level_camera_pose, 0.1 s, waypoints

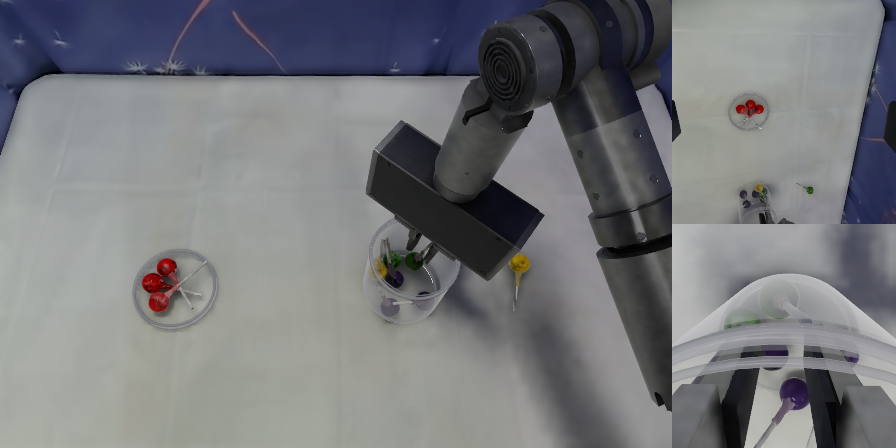R 115 525 233, -1 100 4, 78 3 -63, 16. L -361 185 166, 1 96 28, -3 -28 96, 80. Camera 601, 3 89 45, 100 -3 0
R529631308499600504578503437016 L410546292501596528497472596080

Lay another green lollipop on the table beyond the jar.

R529634308500600503578502437015 L410547291501596528497472596080
